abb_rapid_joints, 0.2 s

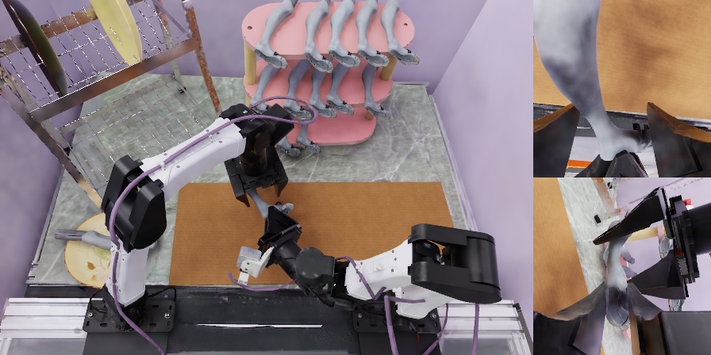R joints 79 85 17 61 39 -67, 194 -10 149, 78 63 -8, 26 -20 94, 21. L joints -46 113 103 -73 -1 -64, 252 8 136, 10 -8 -99, 31 -95 10, 71. Camera -184 19 944, 52 -2 -86, 0 -100 3
T_ROB_R: MoveAbsJ [78.5,84.8,17.4,61.2,39.5,-67.0], vmax, fine, tool0;
T_ROB_R: g_MoveTo 21.2;
T_ROB_L: MoveAbsJ [-45.7,112.8,102.8,-73.2,-1.1,-63.6], vmax, fine, tool0;
T_ROB_L: g_MoveTo 70.7;

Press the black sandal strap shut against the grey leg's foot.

T_ROB_R: g_MoveTo 0.0;
T_ROB_L: MoveAbsJ [-46.8,113.1,101.5,-74.0,-0.8,-63.9], vmax, fine, tool0;
T_ROB_L: g_MoveTo 71.9;
